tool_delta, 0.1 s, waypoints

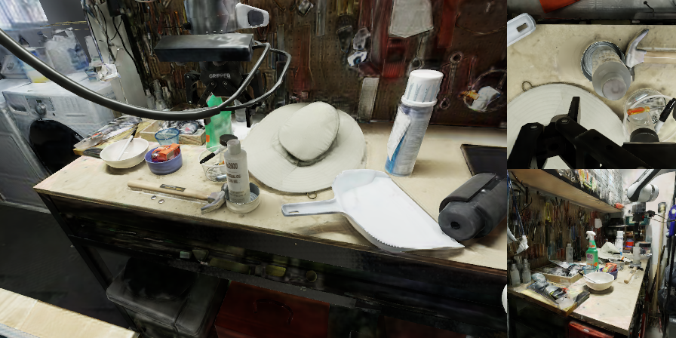R -64 220 485, 1 100 0, -96 1 28, 88. Camera 431, -3 56 83, 100 6 0

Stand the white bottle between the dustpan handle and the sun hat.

R498494501499500499500
